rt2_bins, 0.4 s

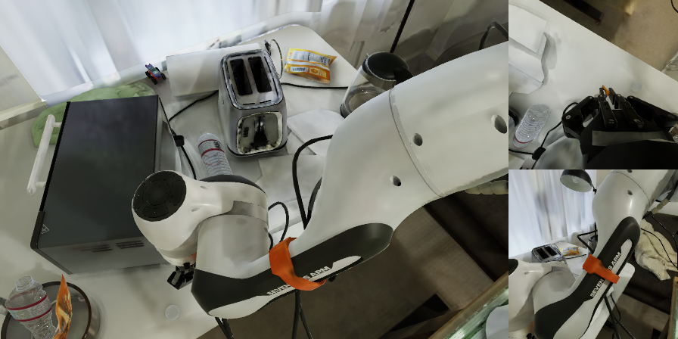R 454 484 70, 0 -3 -100, -43 90 -3, 14. Camera 236 495 768, 45 -29 -85, -52 -85 1

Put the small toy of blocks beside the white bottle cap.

0 113 172 126 128 127 128 255
